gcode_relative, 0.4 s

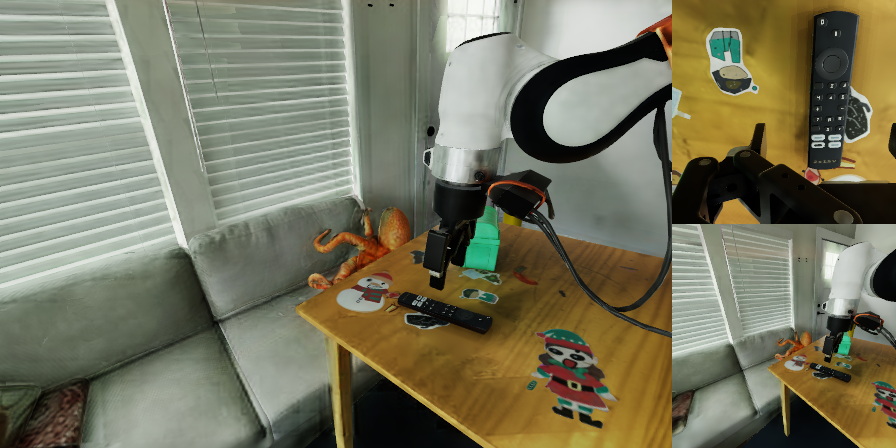R 576 97 73, 7 5 -100, -12 99 4, 87. Camera 354 536 374, 68 -62 -38, -70 -71 -9

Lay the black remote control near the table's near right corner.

G91 G1 X0.7 Y9.3 Z-4.2 A-1.3 B0.8 C3.5 S86.8
